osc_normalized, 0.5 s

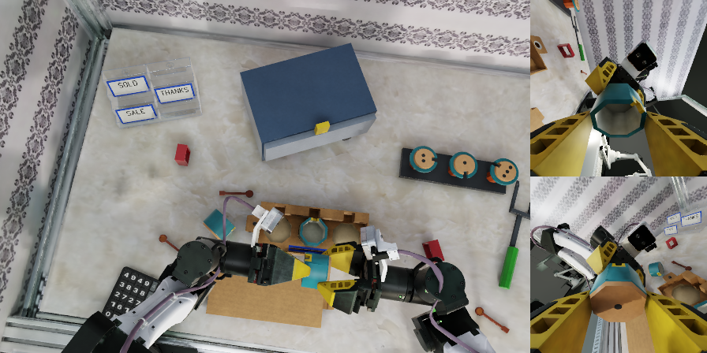R 215 -16 208, 3 100 -7, 76 -6 -65, 58. L 215 21 207, -3 -100 6, -8 6 99, 58. Camera 188 83 946, 24 3 -97, 13 -99 0

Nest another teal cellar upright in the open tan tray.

[0.000, 0.000, 0.000, 0.000, 0.000, 0.000, -0.67, 0.000, 0.000, -0.008, 0.009, 0.015, 0.000, 0.64]
